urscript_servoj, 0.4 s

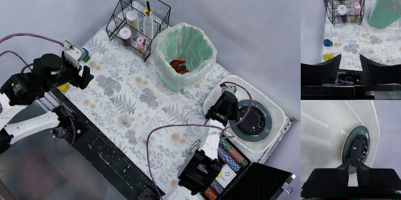R joints 10 135 101 -10 33 -39, 582 -317 59, 68 -44 -59, 25 -62 75, 17. L joints -7 50 66 -55 -9 -6, 236 296 271, 78 6 -62, 5 -100 -3, 63. Camera 188 -95 963, 18 16 -97, 66 -75 0
servoj([0.1761, 2.3588, 1.7601, -0.1829, 0.5687, -0.6722]) # right
rq_move(207) # right
servoj([-0.1290, 0.8733, 1.1477, -0.9567, -0.1524, -0.0977]) # left
rq_move(80) # left

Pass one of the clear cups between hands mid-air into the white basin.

servoj([0.1950, 2.2774, 1.8689, -0.3757, 0.5839, -0.6283]) # right
rq_move(204) # right
servoj([-0.4118, 0.8793, 1.0937, -0.9866, -0.2893, -0.2179]) # left
rq_move(61) # left
